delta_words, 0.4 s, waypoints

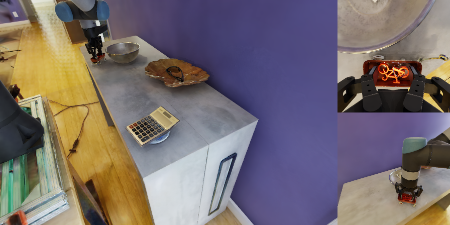R -427 389 1005, 0 100 0, -17 0 -99, 53. Camera 436, -3 64 77, 100 4 0

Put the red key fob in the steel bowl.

R right 9 up 52 away 3 cw 7 close 10
